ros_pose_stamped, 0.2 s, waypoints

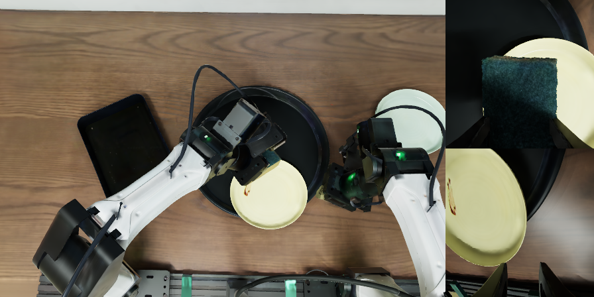R 197 -185 127, -1 33 -95, -29 -90 -31, 23. L 266 -38 131, 14 -46 -88, -81 -57 16, 40. Camera 31 22 915, 32 2 -95, 3 -100 -1
right_pose: {position: {x: 0.1967, y: -0.1853, z: 0.1269}, orientation: {x: -0.975, y: 0.146, z: 0.029, w: 0.163}}
right_gripper: {position: 0.0234}
left_pose: {position: {x: 0.2664, y: -0.0378, z: 0.1312}, orientation: {x: 0.868, y: -0.430, z: 0.172, w: 0.180}}
left_gripper: {position: 0.0401}

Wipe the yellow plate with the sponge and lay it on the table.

right_pose: {position: {x: 0.1966, y: -0.1853, z: 0.1269}, orientation: {x: -0.975, y: 0.146, z: 0.030, w: 0.163}}
right_gripper: {position: 0.0238}
left_pose: {position: {x: 0.2666, y: -0.0379, z: 0.1317}, orientation: {x: 0.868, y: -0.430, z: 0.172, w: 0.180}}
left_gripper: {position: 0.0000}
